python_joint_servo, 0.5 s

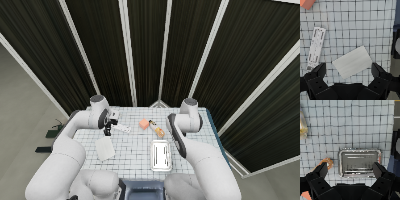R joints -1 -40 1 -153 -1 113 45, 329 -254 313, -2 -2 -100, -100 -1 2, 85. L joints 0 -41 0 -154 -1 112 44, 328 246 321, 0 -1 -100, -100 -1 0, 85. Camera -109 -39 1138, 67 1 -75, 3 -100 1
right.servo_j([-0.013, -0.701, 0.017, -2.678, -0.013, 1.964, 0.778])
right.gripper.move(0.085)
left.servo_j([-0.006, -0.724, -0.002, -2.680, -0.011, 1.956, 0.773])
left.gripper.move(0.085)

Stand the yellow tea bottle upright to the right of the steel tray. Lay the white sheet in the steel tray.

right.servo_j([-0.061, -0.422, 0.090, -2.624, -0.168, 2.197, 0.843])
left.servo_j([-0.058, -0.576, 0.155, -2.808, 0.035, 2.207, 1.246])
left.gripper.move(0.036)
